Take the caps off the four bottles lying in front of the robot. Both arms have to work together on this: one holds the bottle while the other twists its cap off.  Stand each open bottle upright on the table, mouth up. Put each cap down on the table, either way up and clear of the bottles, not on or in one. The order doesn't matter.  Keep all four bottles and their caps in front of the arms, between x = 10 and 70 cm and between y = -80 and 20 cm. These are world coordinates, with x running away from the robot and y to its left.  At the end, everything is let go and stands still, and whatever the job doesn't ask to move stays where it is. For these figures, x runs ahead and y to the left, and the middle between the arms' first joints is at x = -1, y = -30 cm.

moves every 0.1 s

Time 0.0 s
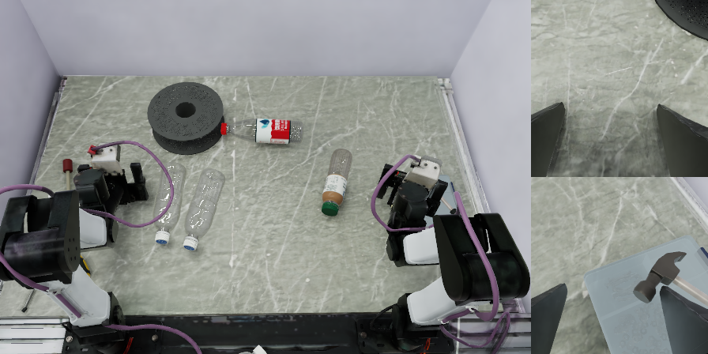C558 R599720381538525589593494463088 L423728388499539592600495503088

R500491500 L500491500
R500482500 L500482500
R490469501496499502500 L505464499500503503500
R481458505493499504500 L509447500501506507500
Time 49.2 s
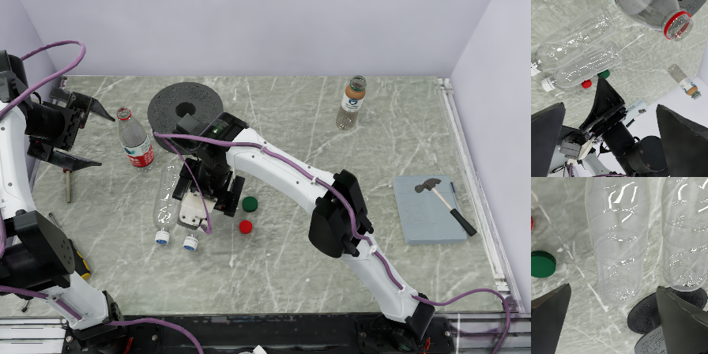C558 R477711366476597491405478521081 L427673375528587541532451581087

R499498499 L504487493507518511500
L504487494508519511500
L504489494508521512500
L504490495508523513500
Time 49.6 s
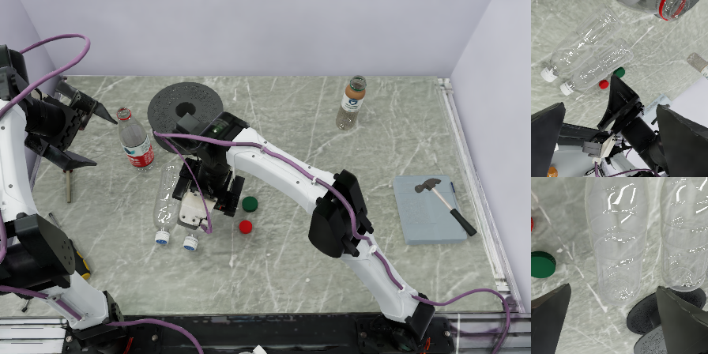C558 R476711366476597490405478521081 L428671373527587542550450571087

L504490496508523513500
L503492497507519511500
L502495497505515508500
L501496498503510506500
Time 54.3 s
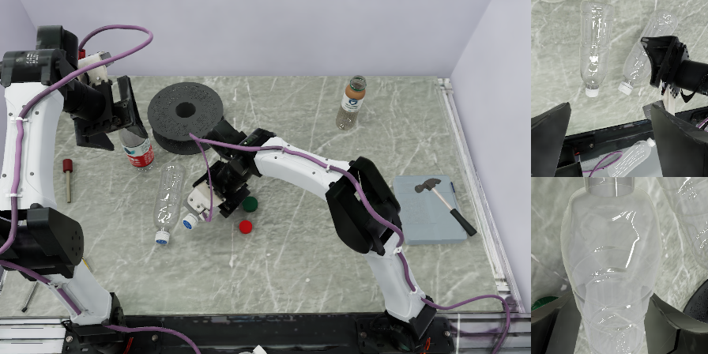C558 R480723372449585490429464560053 L443671375533588535593463506077

R493453517489516528490 L525500503509526509500
R493452517489516529490 L525500504510526509500
R494452516488515529490 L525499504510526509500
R494452515487514529490 L525499504511527509500
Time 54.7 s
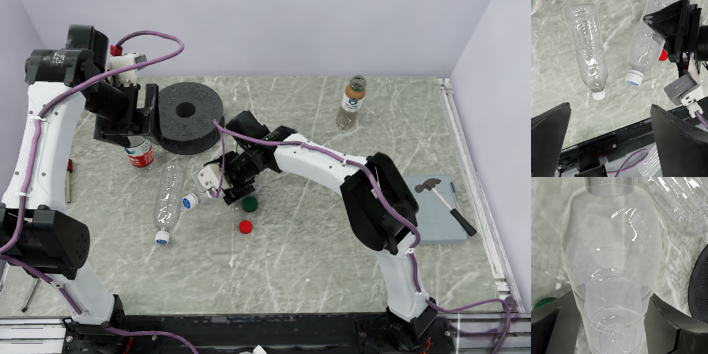C558 R482719376432573491449461576053 L451672375535588532593471480077

R495452515486513528490 L526499504511527508500
R495452514486512528490 L526498504511526508500
R496452513486511528490 L526498504511526507500
R496452512485510528490 L527498504512526507500
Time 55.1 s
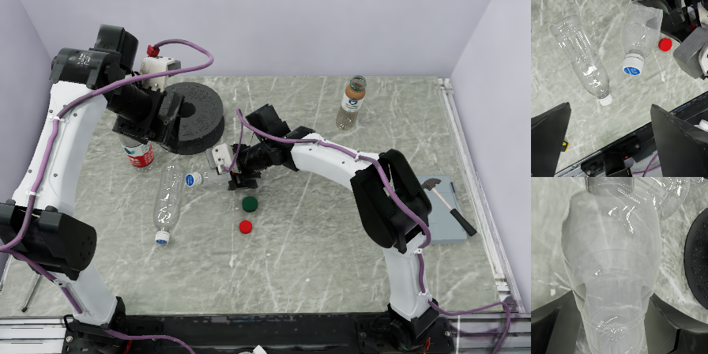C558 R484716380418557494469466589053 L460672374537588529587479455077

R496453510486508527490 L527498504512526507500
R495453509487506526490 L527499504512527507500
R495456506491503522490 L526500504512527506500
R494457504494501519490 L526501505512526506500
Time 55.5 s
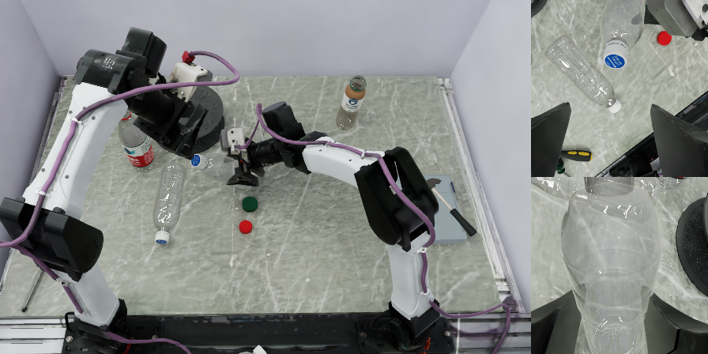C558 R485713383410543495484478596053 L468673373539588527573488433077

R494459502498499515490 L522505507511521505500
R495462502502498512490 L519509509509516503500
R496465503504497510490 L514512510506511502500
R498467503505497508490 L511515509504508502500
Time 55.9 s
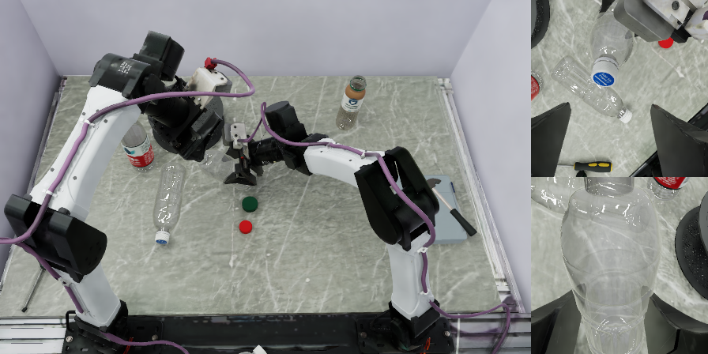C558 R484711383407537494486481597053 L474674374540587527563495422077

R498468503505497508490 L509513507503506502500
R499470504505498506490 L508513506502504501500
R498475503505499505490 L507512505502503501500
R498483502504499503490 L507513505
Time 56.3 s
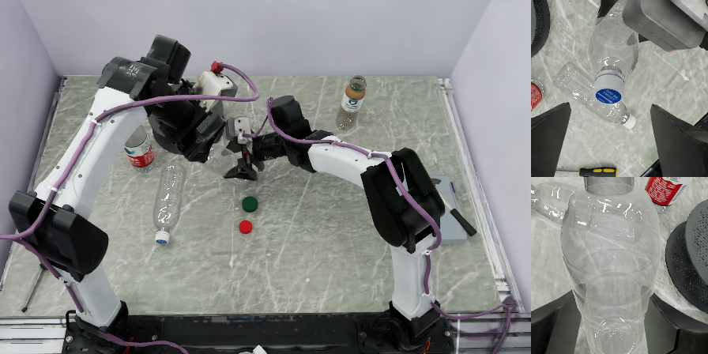C558 R484705383406532494486477596053 L475677375540587527561497421077

R497492502 L507513505
R498500502 L507511504
R499502503 L505508504
R499502503 L504507503
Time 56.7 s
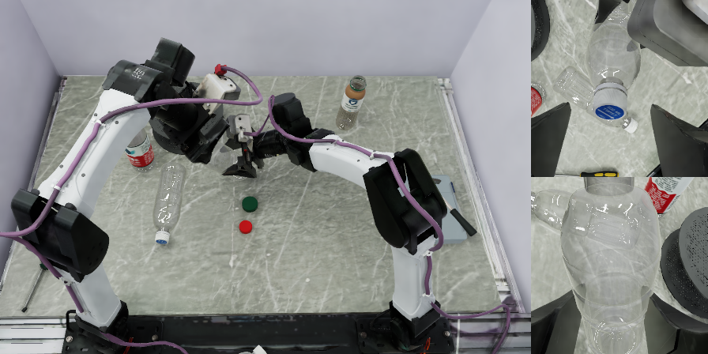C558 R483702383405531494486476596053 L476679376540587528560498420077

R499504502 L503506502
R500506501 L503506501
R501507500 L503506500
R501508500 L502505500
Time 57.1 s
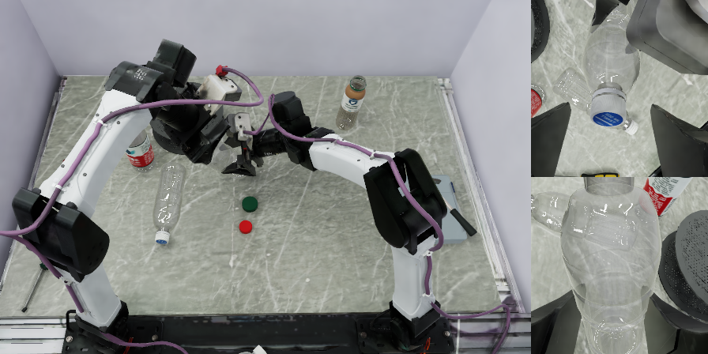C558 R483702384405531494486475596053 L477680376540587527560498420077

R501508500 L501502500
R501507500 L501501501
R501507500
R500506500
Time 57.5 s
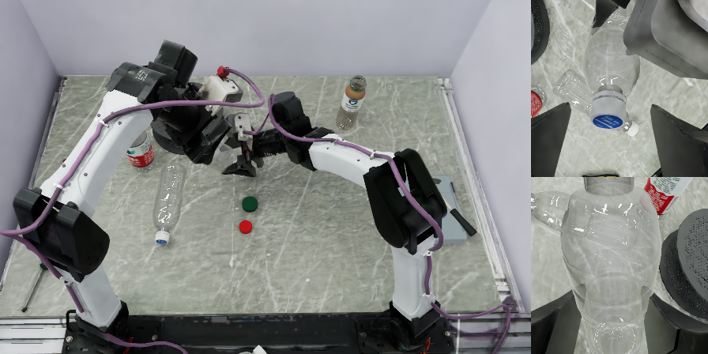C558 R483702383405531494486476596053 L477680377540587528559498420077

R500505500
R500504501
R500502501
hold
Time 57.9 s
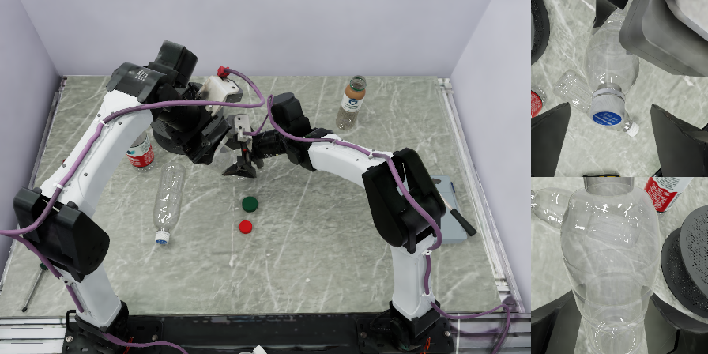C558 R483703383405532493485476596053 L477680377540587528559498419077

hold
hold
hold
L497501500500500500494
L494503500500500500494
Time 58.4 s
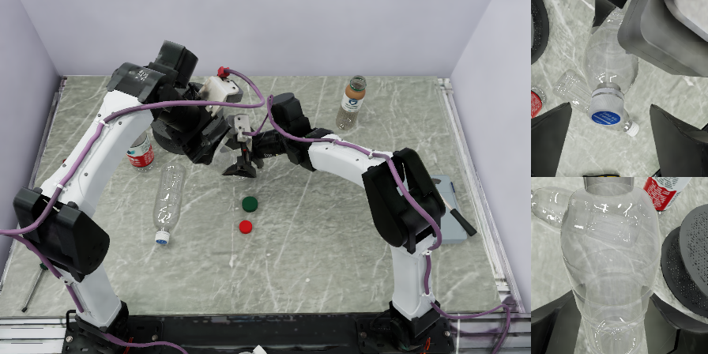C558 R483704384405532494486476596053 L477681377540587527559498419073

L494502500500500499482
L496499501501500499485
L498494502502500498476
L499493502502499498485
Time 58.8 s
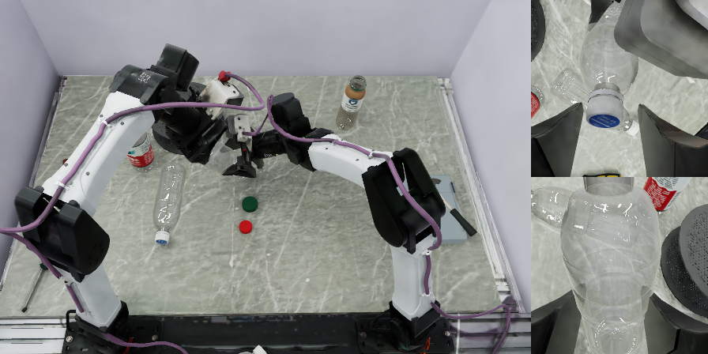C558 R483704384405532494486476596053 L477683376540588526558498419048

L499493501501499498462
L499493501501499498471
L499493501501499498480
L500493499501499498486
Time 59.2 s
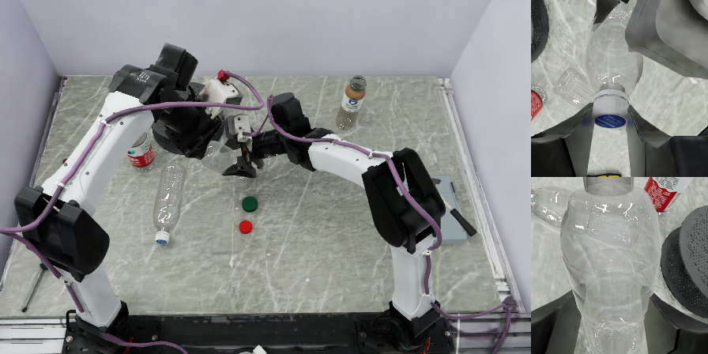C558 R483703384405532493485476596053 L476683377539588527559499419029

L501493499500500498486
L501493499500500498486
L500492498497493496490
L500491498494486493490
L500493498485467487490
R501503499 L501494498476450482490
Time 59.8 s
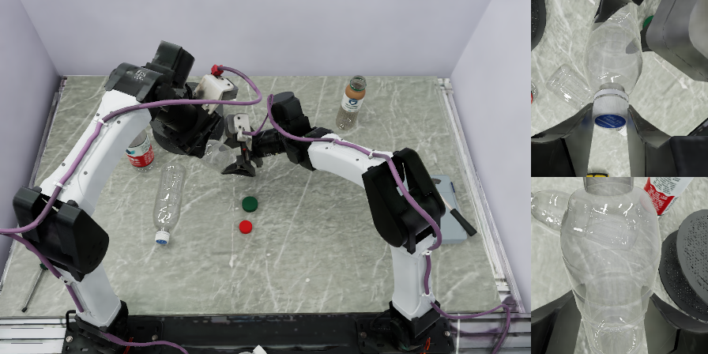C558 R483702384405531493485475596053 L476682377540588527570491429029

R502504499 L501495498470437478490
R502504499 L502496498467430476490
R502504499 L502496498465427476490
R503505498 L502498498464426476490
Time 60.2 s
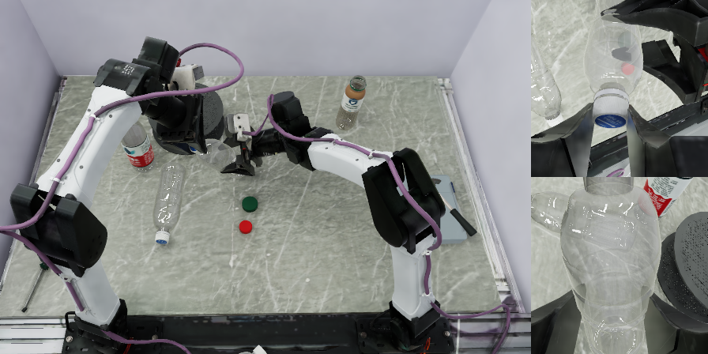C558 R482702384405530494485474595053 L476681377540587527591461490029

R503506497 L502497498470438479490
R503505497 L502495497477451484490
R501502498 L501491496483462487490
L501490495486468489490
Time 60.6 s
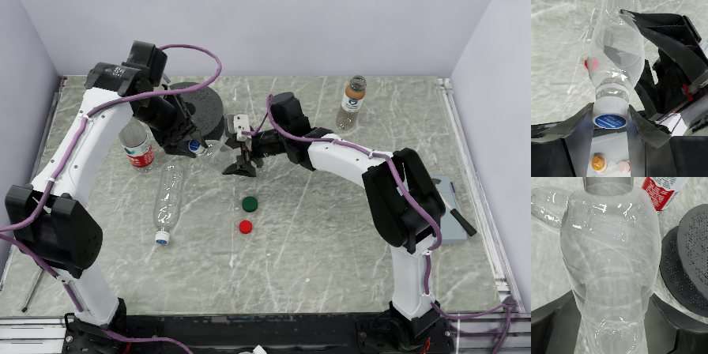C558 R483703384405532495486476596053 L475681377540588526577452542029

R500500498 L500489495487470489490
R499500498 L500489494487471490490
R499499498 L498490494487472490490
R499498498 L495491494487472491490
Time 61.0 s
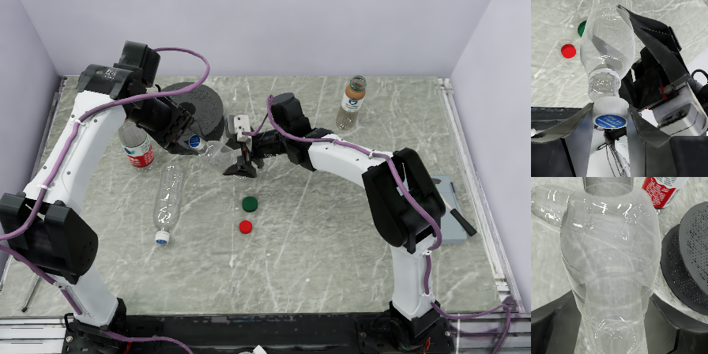C558 R484704384406533495486476596053 L475677377541587528558451565029

R499498498 L493492492486472492490
R499498499 L492492492485472492490
R498497499 L494495492488479494490
R498497499 L495500493491486497490
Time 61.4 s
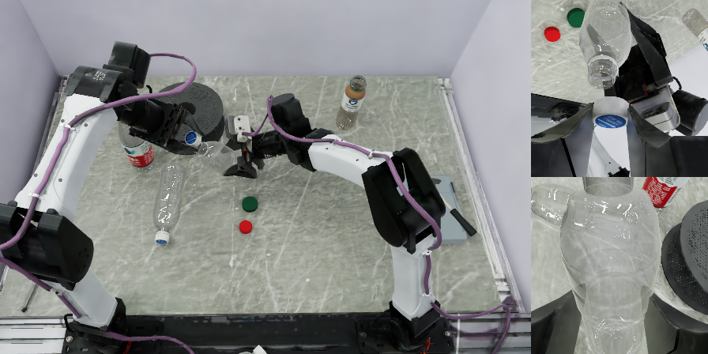C558 R484704384406533495486477596053 L474674376542586529538455581029

R498496499 L497503494494493499490
R499496500 L497505494496496500490
R499497500 L497505495497498501490
R499497500 L497505495497498501490
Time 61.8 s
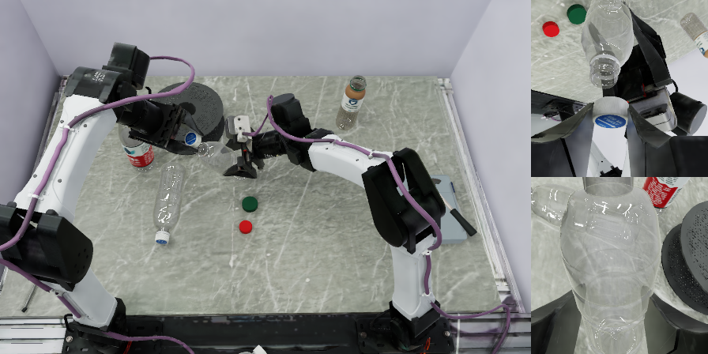C558 R484704384406533494486477596053 L474674376542587528534457584029

R499497500 L497503496
R499497501 L497502497
R499497501 L498501498
R499498501 L498500500
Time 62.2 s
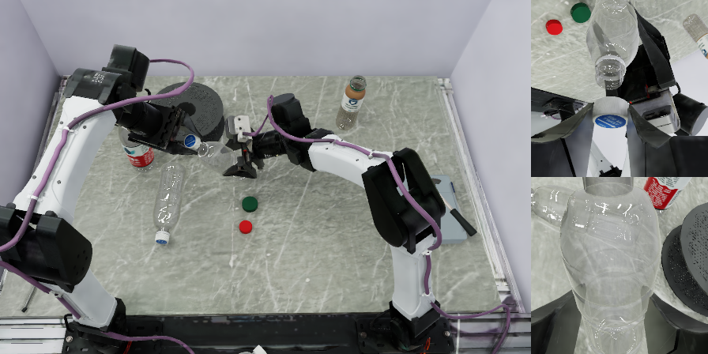C558 R483704384406532494486477596053 L474674374541587527533458585029

R499498501
R500498501 L499501501
L499501501
hold
hold
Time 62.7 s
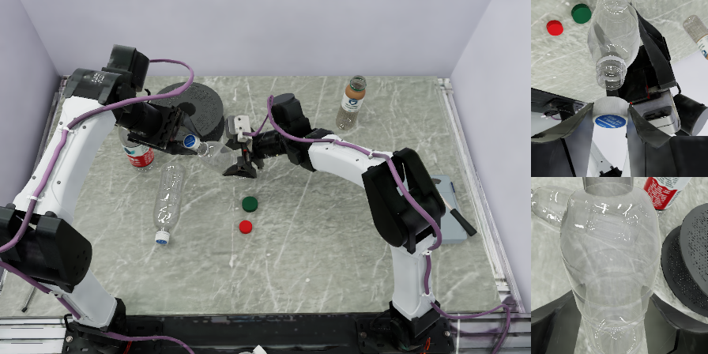C558 R483704384405532494486476596053 L473675374541587527533459585029

hold
hold
R502498506500503502490 L501503500501502502490
R504497511500505503490 L502505499501504504490
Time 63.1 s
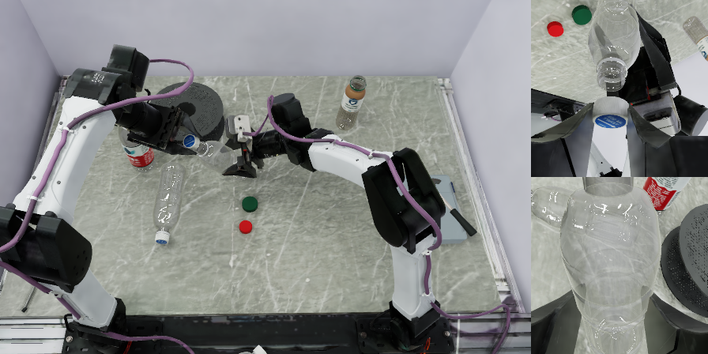C558 R483703384405531494486476596053 L473675375540588527533459585029

R511495524499510506490 L506512496500509508490
R519496535497514507490 L509518493500512511490
R521499535496514506490 L512519493500513510490
R522498539496515507490 L511526495499514511490
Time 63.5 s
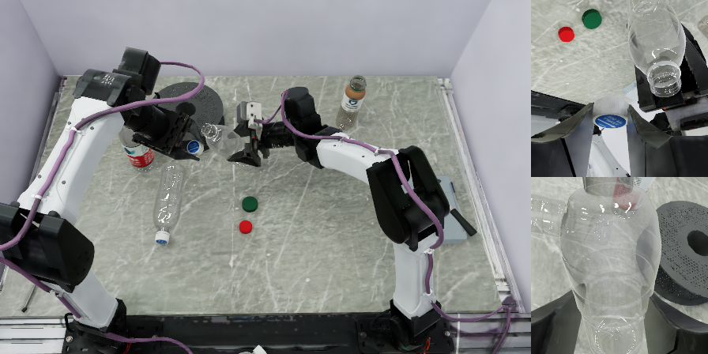C558 R487699393403524504498475597053 L475677372536590525543461581029

R521501539495515508490 L508533496499514512490
R522505541494516508490 L507539496498515513490
R524508545493517508490 L508544496497516513490
R524507547493517508490 L507544500499517513490
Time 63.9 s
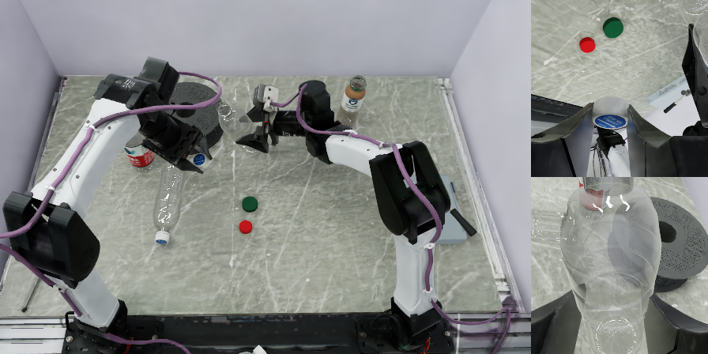C558 R494697403402516515511478597053 L477686370528594518557469576029

R522505548494517509490 L507544501499517512490
R519502552495518510490 L506544501499517512490
R517497556497518511490 L506544501499517512490
R515493558499518512490 L506544501499517511490
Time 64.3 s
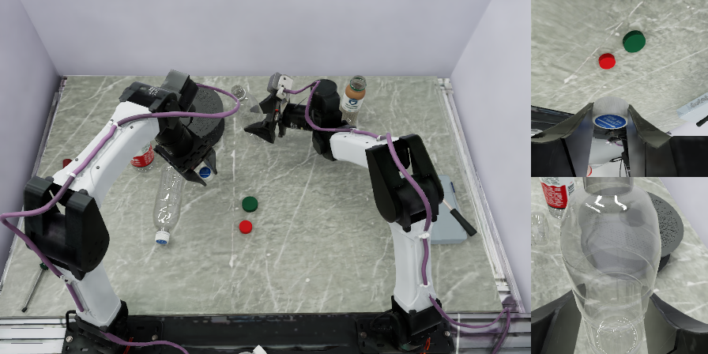C558 R499700415404509526525486596053 L479698369520597512570477568029

R513495559499519512490 L506546500499518511490
R511498560498519513490 L506548500498519511490
R509501556498519512490 L505545500498518511490
R505506555498519513490 L505547500497518511490
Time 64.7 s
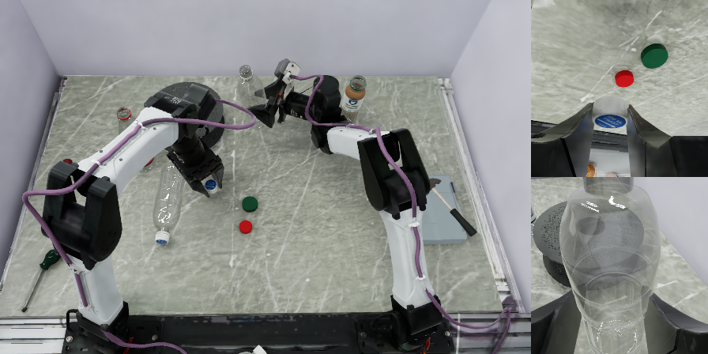C558 R500701429407500538538490592053 L480710368512599506581486557029

R502509553498519513490 L504547499497518511490
R501506545499517512490 L503539499497516509490
R501508538499516511490 L502537498497515509490
R500506531499514510490 L501532498497514508490
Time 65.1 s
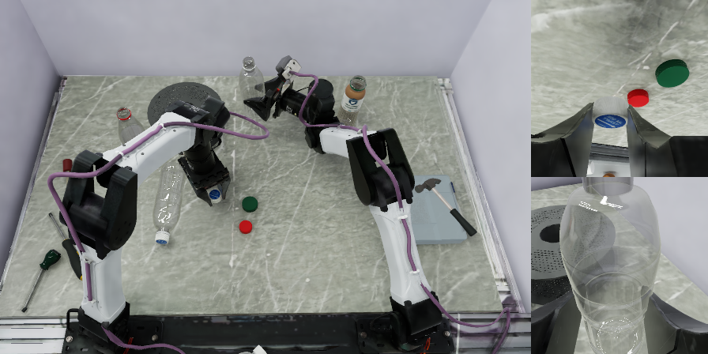C558 R500706440413493548548497588053 L481720368505600502588495547029

R500503529500513509490 L501530498498512507490
R501505523500511507490 L501528498498510506490
R501508515500509505490 L500525499499507504490
R501508511501507504490 L500522499499506503490
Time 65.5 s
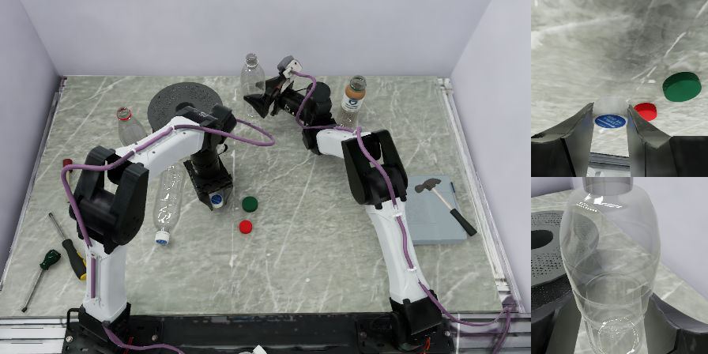C558 R500709444416490553553500585053 L481726367502600500591498541029

R500506509501506504490 L500521498499505503490
R500506509501506503490 L500520498498504503490
R500505508501506503490 L500520498498504503490
R500505508502505503490 L500520497498503503490
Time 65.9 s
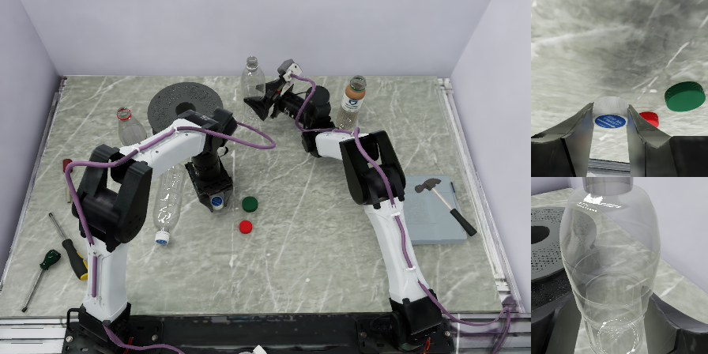C558 R500711445416489554554500584053 L481729368501600500592499540029

R500505508502505503490 L500519496498503502490
R500504508501505502490 L500515496499503502490
R500502507501505502490 L500513497499503502490
R500500507501505502490 L501511497499503502490
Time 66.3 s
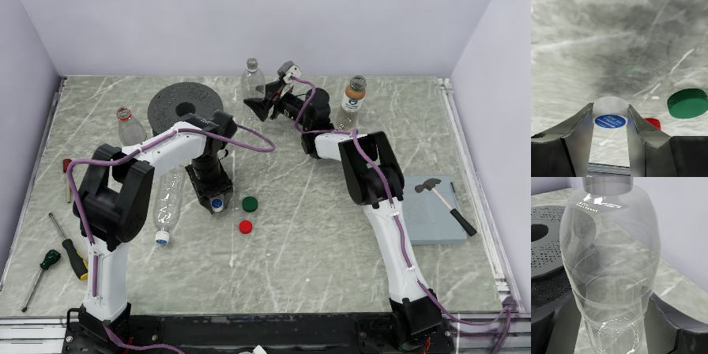C558 R500712445416489554554500584053 L481731368501600501592498540029

R500500507501505502490 L500510497498503502490
R500500507500505502490 L500509496498503503490
R500501507500504502490 L500509496498503503490
R500501505500503501490 L500508496498503502490
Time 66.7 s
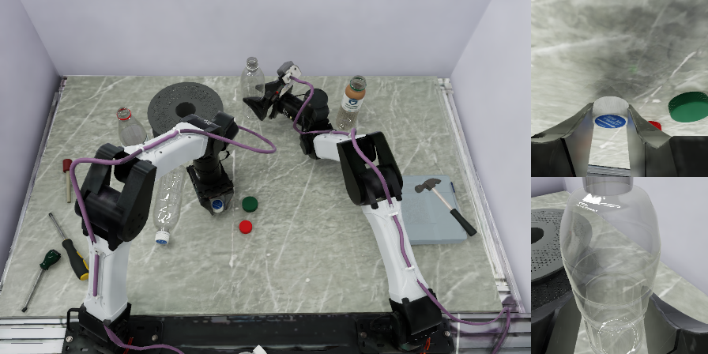C558 R500712446418487556557500582053 L481732367500600500592500538029

R501501503 L500505498
L499502499
hold
hold
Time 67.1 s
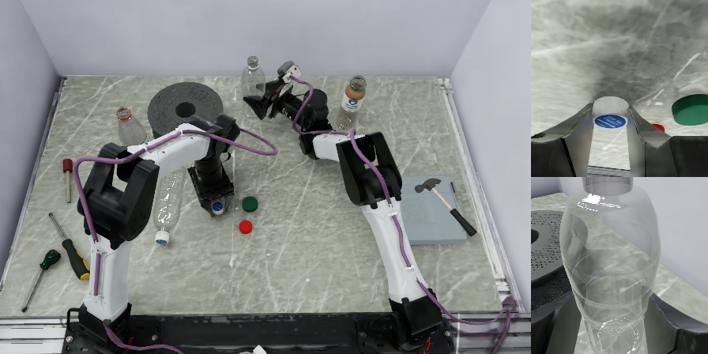C558 R500712447419487558558500581053 L481733367500600499593501537029

hold
R500500499500500500536 L500500500500500500526
R500500499500500500536 L500500500500500500526
R500500499500500500529 L500500500500500500522
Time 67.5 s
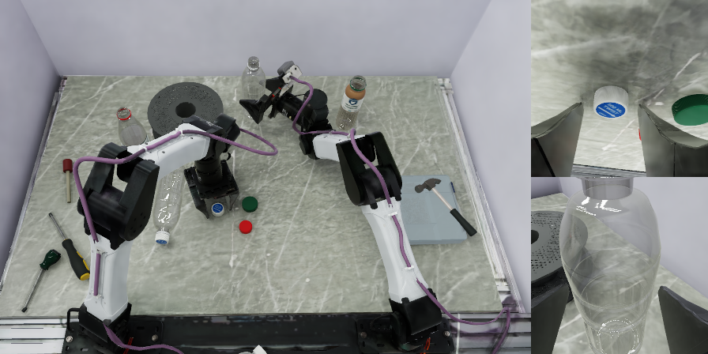C558 R500712447419487558558500581086 L481733367500600499593501537053

hold
hold
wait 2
R507498494 L500492500
R514494490 L500484500
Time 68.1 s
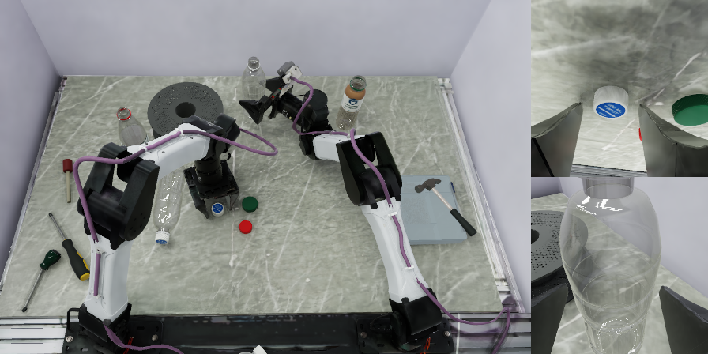C558 R500714446419487558558501581087 L481733367500600499593501537054

R525488482 L497473501503501500500
R532470478 L496462503507503499500
R536449479506499502500 L495454505510505498500
R531430474505501499500 L489443507516508497509
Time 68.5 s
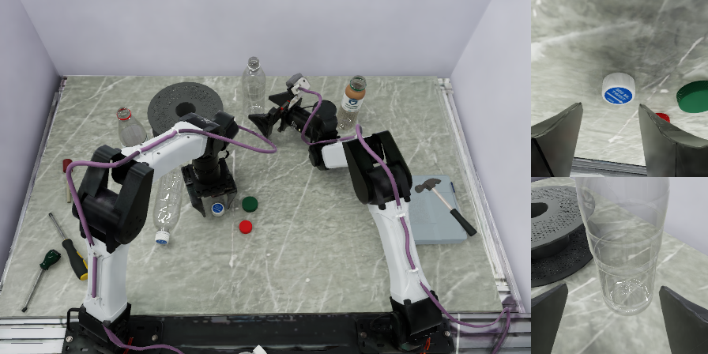C558 R508716439420493559559505581087 L480728366499600501594500534055

R521426465501503495500 L482438507521511497509
R507431451496504490500 L473440505523513499521
R499438445493506487500 L466445503523513500515
R498459446491506487500 L464459506521512501521
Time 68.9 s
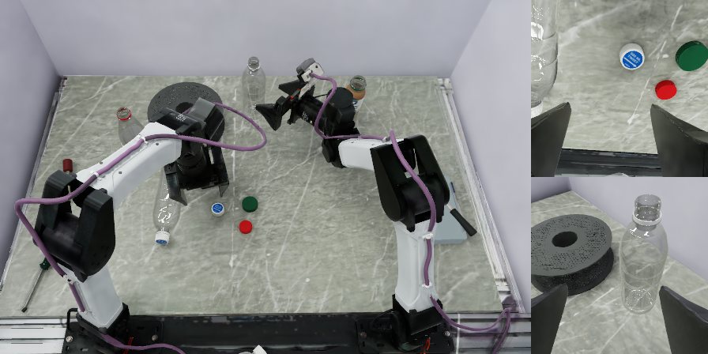C558 R510691425422497562562502578087 L473711366502598521597493522078

R503483450489507486500 L465470509520511502511
R512501457487508486500 L468478509519510502508
R514514471487507488500 L479483510515508501500
R516510470488507488500 L481489511516508501500
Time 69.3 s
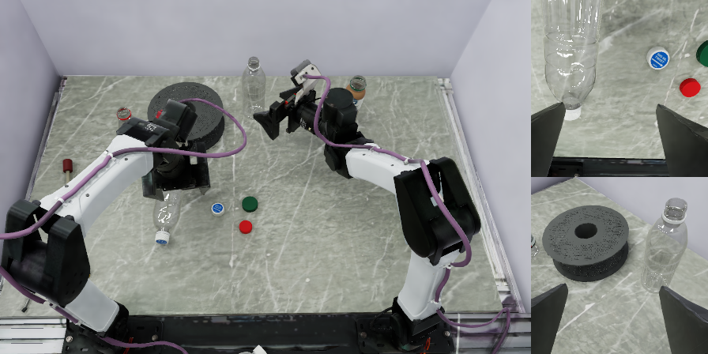C558 R511685412425509566566502575087 L464706365502595533599493512087

R515502465490506489500 L481496513517508500500
R516499456490505488500 L477502511518508501500
R513494463493504491500 L482497513516506500500
R513495468494504491500 L488492517517506499500
